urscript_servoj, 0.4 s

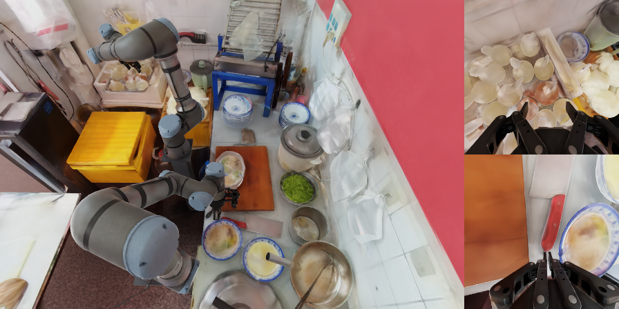R joints -22 -89 -140 -57 84 69, 252 -108 21, -1 -28 -96, 0 -96 28, 7. L joints 51 -104 -99 -63 75 75, -323 828 175, 12 23 -97, 90 -43 1, 84. Camera 321 -504 1091, 0 58 -81, 100 1 0
servoj([-0.3764, -1.5465, -2.4360, -0.9981, 1.4718, 1.2011]) # right
rq_move(234) # right
servoj([0.8924, -1.8179, -1.7315, -1.1006, 1.3173, 1.3171]) # left
rq_move(12) # left

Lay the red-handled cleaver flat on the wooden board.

servoj([-0.4028, -1.5431, -2.3847, -1.0558, 1.4627, 1.1821]) # right
rq_move(232) # right
